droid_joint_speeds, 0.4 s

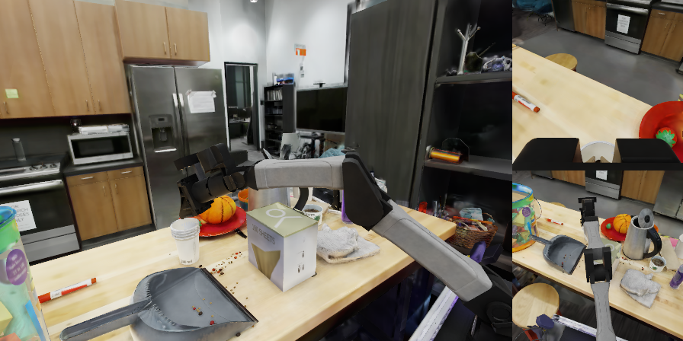R joints 25 145 139 -18 0 1, 626 297 145, 83 39 -40, 42 -91 -1, 5. Camera 5 548 449, 74 -62 -27, -65 -76 -4

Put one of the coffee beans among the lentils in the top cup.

[0.00, 0.00, 0.00, 0.00, 0.00, 0.00, 1.00]
